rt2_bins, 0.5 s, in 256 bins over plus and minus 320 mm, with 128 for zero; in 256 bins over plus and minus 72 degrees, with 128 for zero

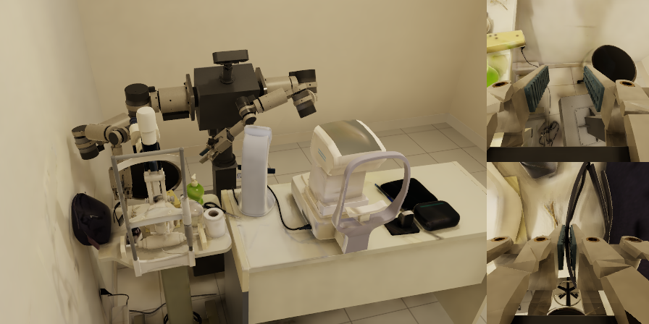R 416 -533 81, 20 -3 -98, -12 -99 1, 5. L 207 -162 140, -24 -68 -70, -97 15 18, 41. Camera 1888 -385 1265, -80 20 -56, 24 97 0

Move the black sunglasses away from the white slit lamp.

0 120 132 121 128 130 131 255 128 128 128 128 128 128 117
